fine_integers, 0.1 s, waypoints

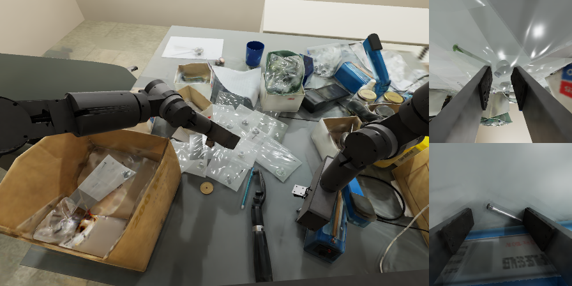R 322 -274 13, -2 -3 -100, 81 -58 0, 68. L 592 -72 27, 44 -40 -81, 67 74 0, 23. Base. Head -3 54. Camera 153 -8 585, 59 -4 -81, -7 -100 0
32220,-27374,1266,27749,14254,-503,6801,59174,-7179,2739,9159,23669,-2996,2337,0,0,0,-595,9490

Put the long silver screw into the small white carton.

32026,-27198,1264,27786,14221,-518,6774,59175,-7181,2742,9144,23748,-2976,0,0,0,1,-576,9371
